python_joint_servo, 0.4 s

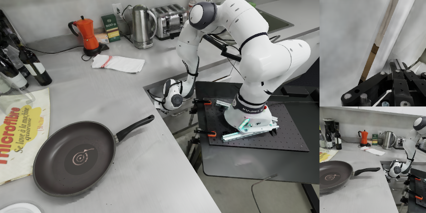R joints -61 72 25 -117 -154 131 44, 421 -244 168, 34 -48 -81, -68 48 -56, 0. Camera 360 507 1100, 5 -64 -77, -100 -7 0
arm.servo_j([-1.059, 1.263, 0.431, -2.035, -2.688, 2.279, 0.764])
arm.gripper.move(0.000)

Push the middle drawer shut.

arm.servo_j([-1.044, 1.300, 0.425, -1.979, -2.738, 2.232, 0.895])
